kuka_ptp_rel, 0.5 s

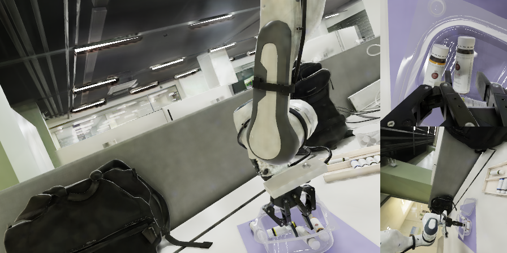R joints 31 32 -10 -127 9 156 37, 500 166 35, -3 -5 -100, 42 91 -6, 34. Camera 51 592 415, 88 -47 -6, -46 -81 -37

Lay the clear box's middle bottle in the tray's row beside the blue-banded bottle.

PTP_REL {A1 -0.22, A2 1.45, A3 0.36, A4 0.30, A5 0.55, A6 1.15, A7 -0.36}
GRIP(33.9)
